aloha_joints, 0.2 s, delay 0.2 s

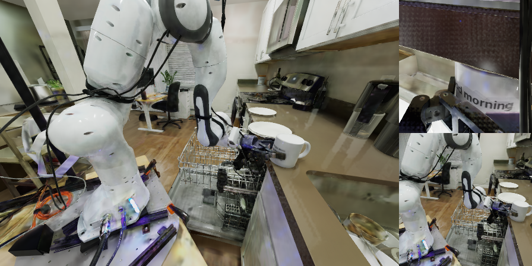R joints -19 28 15 -134 -112 81 161, 501 -303 46, 21 -97 16, 98 21 -1, 83. Camera 29 -418 304, 52 73 -45, 81 -58 0
[-0.338, 0.495, 0.257, -2.346, -1.959, 1.409, 2.803, 0.93]

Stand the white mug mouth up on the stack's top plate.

[-0.343, 0.245, 0.242, -2.462, -2.034, 1.600, 2.166, 0.48]
